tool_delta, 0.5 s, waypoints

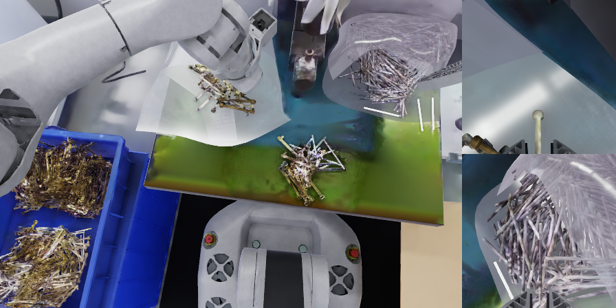R 344 649 353, -47 87 16, 72 28 63, 11. L -22 686 402, 10 94 32, 73 15 -67, 18. Camera 734, -9 95 31, 100 9 0

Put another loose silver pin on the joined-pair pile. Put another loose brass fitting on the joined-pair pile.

R500500504500500500501 L501499502501498501501
